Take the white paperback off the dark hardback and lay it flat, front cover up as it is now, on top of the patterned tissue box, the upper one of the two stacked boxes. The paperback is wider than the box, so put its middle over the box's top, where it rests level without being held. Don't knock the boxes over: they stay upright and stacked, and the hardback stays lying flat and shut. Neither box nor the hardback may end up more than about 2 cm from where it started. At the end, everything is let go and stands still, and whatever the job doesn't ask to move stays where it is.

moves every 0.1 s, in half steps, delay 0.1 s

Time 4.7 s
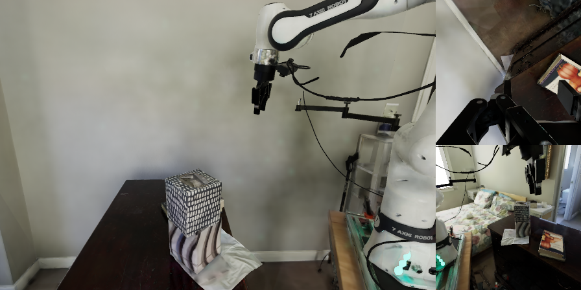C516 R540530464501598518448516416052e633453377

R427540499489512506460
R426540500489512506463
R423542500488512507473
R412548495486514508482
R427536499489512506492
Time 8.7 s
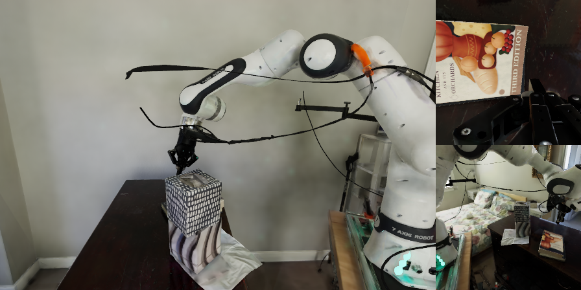C516 R464593451480594471418468453000e571485410

R479500505497504502500
R481498504497504502500
R481496504497504502500
R482498503
R485498504
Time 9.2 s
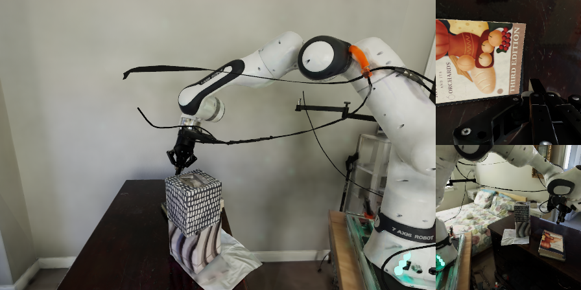C516 R463593451480593471418467454000e570486411

R491500502
hold
hold
R503498498
R503498498
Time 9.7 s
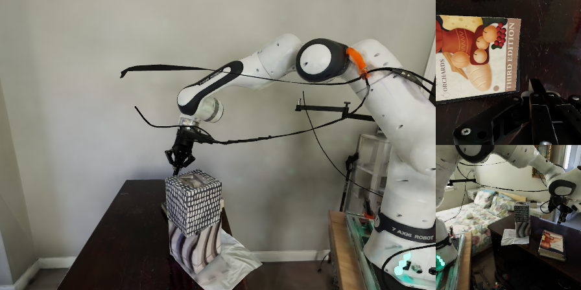C516 R461593452478593470417466455000e569487412

R505498496
R503498498
R503498498
hold
hold
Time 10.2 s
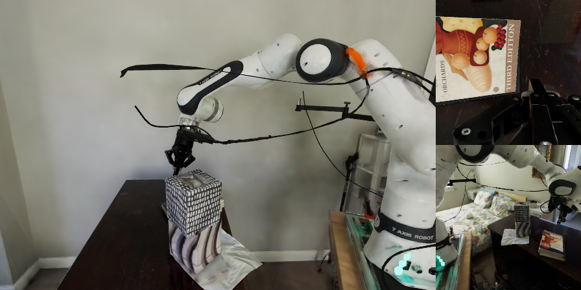C516 R461593451479593469417466455000e569487412

hold
R488518484
R474538465
R470544463
R459560455
R451568457
R443574457505502504500
R448584464505502504500
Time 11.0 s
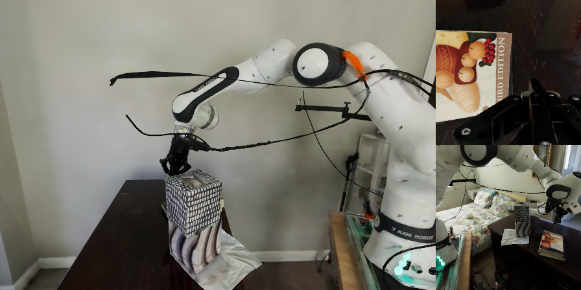C516 R457601443480592467417467455000e566491411

R454594472505502504500
R464582485505504504500
R481582501505504504500
R492582513505502504500
R513560525504502505500
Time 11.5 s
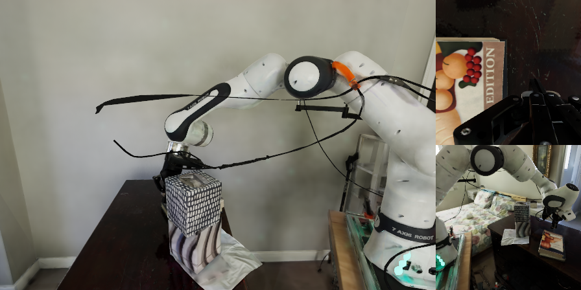C516 R453617437481593468416467456000e561499411

R527542533505500506500
R539520539505498506500
R551508539505498506500
R561502535504498505500
R571500532505498504500
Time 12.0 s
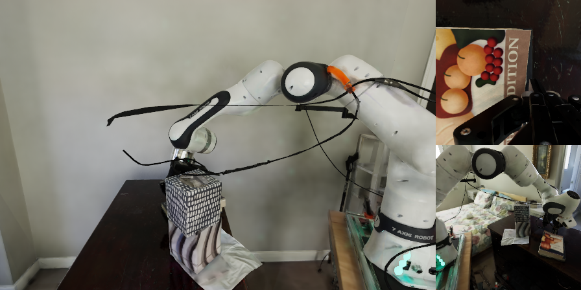C516 R457622442479592468416466457000e561501413

R574498530505496504500
R575496527507496502500
R546476508507496502500
R520456493507496502500
R517426493505498506540
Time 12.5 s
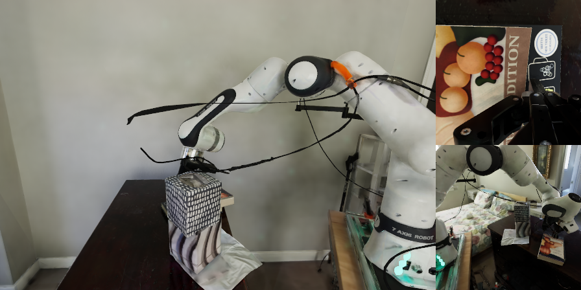C516 R465621448479592468416466457000e565496416

R527404500503498510540
R556416516497500520540
R584436530491502529540
R591462532491500529540
R601480539494502532540
